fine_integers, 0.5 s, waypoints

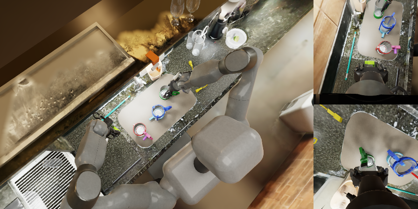R 456 -202 68, 32 14 -94, -47 88 -2, 89. L 428 228 137, 7 -21 -98, -96 -27 -2, 48. Camera 132 133 1272, 23 -18 -96, -62 -79 0
45569,-20220,6788,-6852,27060,892,8886,42780,22763,13740,23927,-18249,2795,4763

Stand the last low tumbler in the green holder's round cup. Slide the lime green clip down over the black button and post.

45311,-20386,10350,-6854,27030,857,8940,41035,22268,17994,23418,-18707,3174,353
